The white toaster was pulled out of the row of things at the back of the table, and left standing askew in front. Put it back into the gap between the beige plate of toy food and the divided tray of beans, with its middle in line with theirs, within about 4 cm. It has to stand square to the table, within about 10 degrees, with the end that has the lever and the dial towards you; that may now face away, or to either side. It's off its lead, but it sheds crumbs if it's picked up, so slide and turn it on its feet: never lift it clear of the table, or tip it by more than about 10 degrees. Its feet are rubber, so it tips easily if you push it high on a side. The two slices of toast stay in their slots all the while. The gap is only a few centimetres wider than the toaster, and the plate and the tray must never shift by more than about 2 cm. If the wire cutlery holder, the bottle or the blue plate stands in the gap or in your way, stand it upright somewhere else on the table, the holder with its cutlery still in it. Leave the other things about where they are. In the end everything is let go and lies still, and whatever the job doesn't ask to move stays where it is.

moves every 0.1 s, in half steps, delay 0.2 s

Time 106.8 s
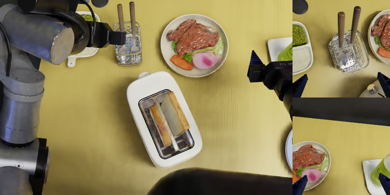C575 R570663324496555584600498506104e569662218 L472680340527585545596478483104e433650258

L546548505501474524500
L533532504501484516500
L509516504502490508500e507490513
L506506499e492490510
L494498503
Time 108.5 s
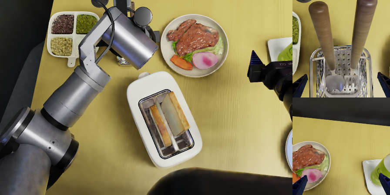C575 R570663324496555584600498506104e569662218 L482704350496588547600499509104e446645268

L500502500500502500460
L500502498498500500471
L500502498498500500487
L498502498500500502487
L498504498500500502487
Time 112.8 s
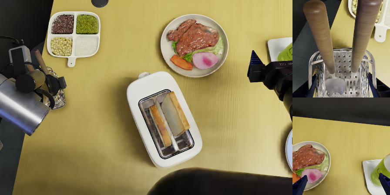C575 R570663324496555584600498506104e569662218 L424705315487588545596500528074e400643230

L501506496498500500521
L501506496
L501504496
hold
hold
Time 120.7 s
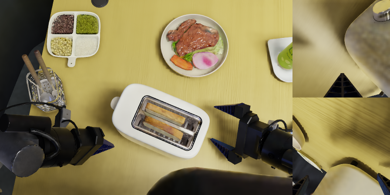C575 R542712287441565548493555417099e622621223 L472709275557581515566445551000e401643211

R467496425458542512500 L486500584494512513500
R466498427454538513500 L496506586492510510500
R461496434452534513500 L512512585487508507500
R459496437450532514500 L523516585483506507500
R454492442450528518500 L541516578483506505500
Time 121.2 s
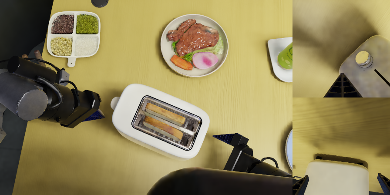C575 R536713267453579539454516413100e620627203 L467709295547588505577456546000e404643237

R453490444449526522500e484524493 L552514571481504506500
R445488449452524526500e482526493 L567514561481504508500
R439486457455522529500 L577514552481504510500
R429486471465516531500 L582512535480504510500
R421486483476514533500 L582508523480502510500
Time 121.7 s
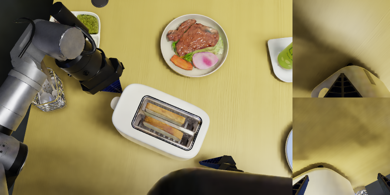C575 R523710251443581513436466431100e616633202 L480713313541590487582469549000e425641265

R437488492486510525500 L559506509485502509500
R459494500495506515500e477524488 L537504501491500508500
R478496502500502508500e486516489 L512504500497500505500
R494500501 L504500501
hold
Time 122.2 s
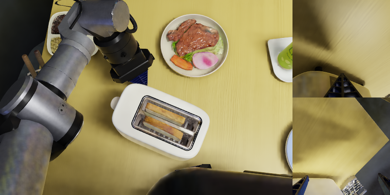C575 R507707248427568507440443444100e612639202 L496715316535590475585481550000e450632279

hold
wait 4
R501502506504500499500 L499500494498500500500
R502504512510502498500 L498500488494500501500
R506506519517504495500 L491500473490500502500
R506508523523504494500 L487498464488500502500
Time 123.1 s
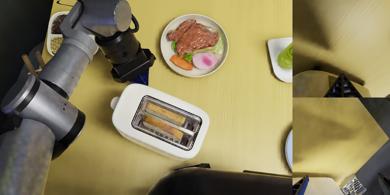C575 R507708249427568509440444443100e611640201 L496715316534590474585482550000e450632279

R513506524525500491500 L473498456489498504500
R519506527526496489500 L464498452491496506500
R529500533524490487500 L458500443493494507500
R535498534518484488500 L460498439495492507500
R540496541513476485500 L463496436499492504500
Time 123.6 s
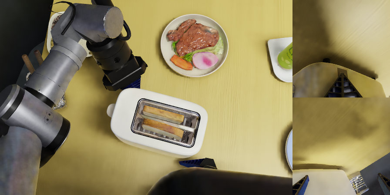C575 R511711254433571522437461433100e610640197 L489714308531590469583490554000e441636275

R541498545509472482500e525478577 L465496435503490506500e413516450
R536498552504470479500e515484587 L469498437505486505500e414508447
R532496561502468479500 L473500434505488507500
R523494565504466481500 L481498434505484505500
R517496568506468480500 L489494441509480504500
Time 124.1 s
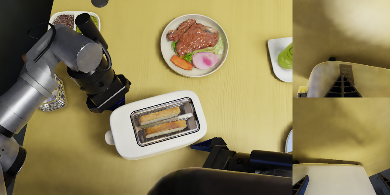C575 R521711263440579511451474417100e615635214 L479713295529593476576493564000e420642262

R505494560505472485500 L494492446511474502500
R500494555506474487500 L498490449510470500500
R495496546506476489500 L503494453506466497500
R490494543504478491500 L510498455505466493500
R485496538505478493500 L512500455500464492500
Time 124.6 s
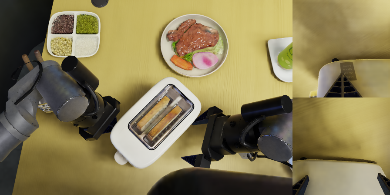C575 R524710277451587499472483405100e610633236 L475712283529595492558489581000e408644244

R481494540507478495500e463508542 L513500453498464488500
R477494537505480495500e459510540 L512500455495464487500
R469492539505484495500 L509500453493466487500
R459492528504490497500 L496502456493468487500
R452494517504494497500 L480502457491468487500
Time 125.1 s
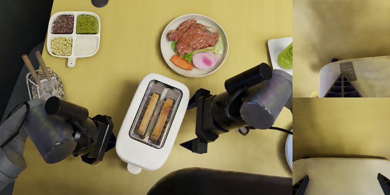C575 R520709287458591494490488401100e601634248 L476712274536593504526486595000e403646225

R446494506502500498500 L464506460492468489500
R439492502 L458510463494470491500
R436494498 L464514460492472491500
R433492501501500504500 L470514459492472489500
R437492502 L479514463492472489500
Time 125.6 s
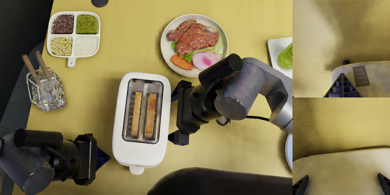C575 R508708291461592495491490401100e592636255 L470714264544589510497490600000e400641204

R439492502 L483518467492472491500
R452492503503500504500e466514504 L492514477495480495500
R468494502e477514498 L495510483495488497500
R484496499 L497502494500494498500
R487496498
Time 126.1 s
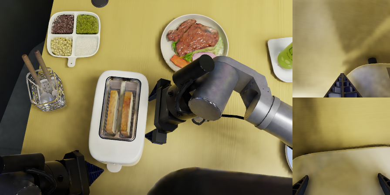C575 R496708291460592496491492401100e583638258 L466717256548586515476497597000e401635190

R491496498
R492496500
R492494500
R492494500
R492496500
R491496498
R489494498 L503500507498494498500
R487494498 L505498513496490499500
R484492503502498502500 L505498524494486499500
R483492509505496503500 L504496534492482500500
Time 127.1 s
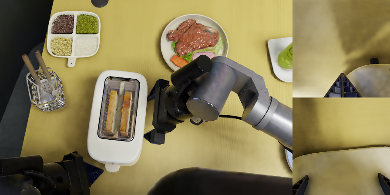C575 R495708291460592496491491401100e582639258 L466718256548586516472498596000e403636189

R488492525507498503500 L504496542492482500500
R495494538509500502500 L506494552496484501500
R498494551511500504500 L507490568500486500500
R501496557509500504500 L510490571498486498500
R502496561509502504500 L508492576498486498500
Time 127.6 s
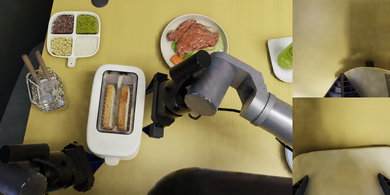C575 R494707297460591500492497400100e580638260 L466718264545588515458506590000e406642194

R502496565511502504500 L509490580498486500500
R502496563511500504500 L509490580498486500500
R502496565511500504500e479502506 L509492578498488500500
R502496565511500504500e477502506 L509492578498486500500e530530559
R502498563511502504500 L509492578498486500500e533528557
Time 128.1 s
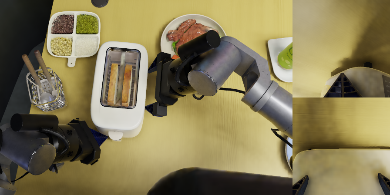C575 R496707313457590509493506400100e577636262 L468717280543589515447511584000e409650208

R504498562511502502500 L511490577498486500500
R502496563510500500500 L509490578498484500500
R502496565512500500500 L509490578500484500500
R500494563513502502500 L508492576500486500500
R502494563512502500500 L509490578498484500500
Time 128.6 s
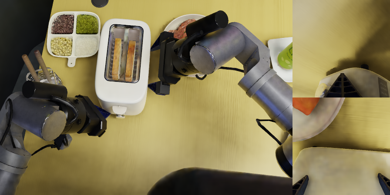C575 R498707330456588518493516402100e570634265 L469717297539591516436514575000e416656223

R502494563512502498500 L511490577498482500500
R503494560516504497500 L510490575500482500500
R503496558520504496500 L510490571500480502500
R501496549517502495500 L508490564500484502500e537502544
R499496539511502496500 L511490557502490500500e532500541
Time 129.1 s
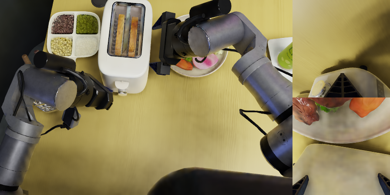C575 R499706346458586530491529405100e563630269 L471716314535592518425516564000e422657237

R499496527 L508490541502494500500
R499496516 L506490531
R498496509 L504492520
R496498503 L505494513
R496498501 L504494511
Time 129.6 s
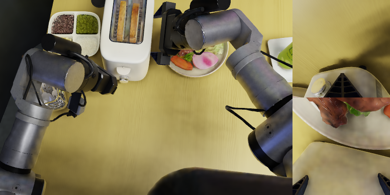C575 R500706354461584537491536407100e557628271 L472716322532593519420515559000e428657244

R496496501 L504492511
R496496501 L504492509
R496496501 L504492509
R496496501 L504492511
L504494509
L504494509
R507494497 L504490499
R517488495 L504486487
R536480485 L501478465502500498522
R553476478 L498474447500500500522
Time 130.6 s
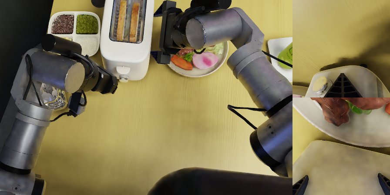C575 R500704354460584537491536407100e560628270 L472715322533592521420515559000e427657243

R553470469 L498464445500500500540
R542466463 L500456449500500500529
R540468462 L499456453500500500536
R536468465 L500458457502500500523
R530476474 L500468467502500500511
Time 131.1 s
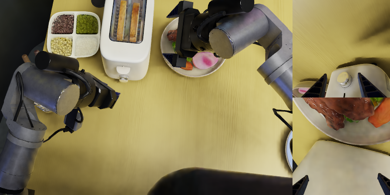C575 R510695347460584537490536407100e577629267 L472706310533592521420515559053e424658235

R521486484 L500478478
R515498491 L498490490e482492501
R512504498 Le485492505
R510506500
R510506500
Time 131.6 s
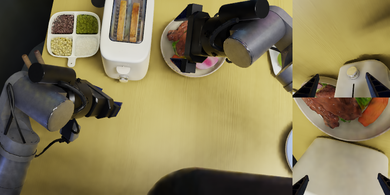C575 R514690342459584537491537407100e586629264 L472700304533592522420515558070e421658231

R506504501
R504502501
hold
hold
hold
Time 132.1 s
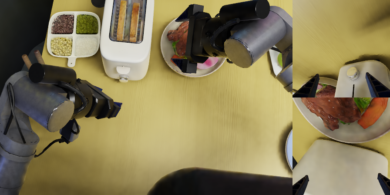C575 R515691342460584537491536407100e586629264 L472700303533592521420515559070e420657231

hold
hold
hold
hold
hold
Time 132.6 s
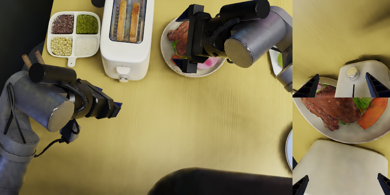C575 R515691342460584537491536407100e586629264 L472700303533592521420515559070e420657231

hold
hold
hold
hold
hold
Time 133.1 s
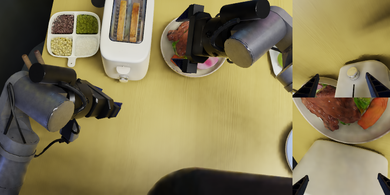C575 R515691342460584537491536407100e586629264 L472700303533592521420515559070e420657231

hold
hold
hold
hold
hold
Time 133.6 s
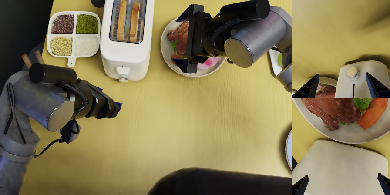C575 R515691342460584537491536407100e586629264 L472700303533592521420515559070e420657231

done
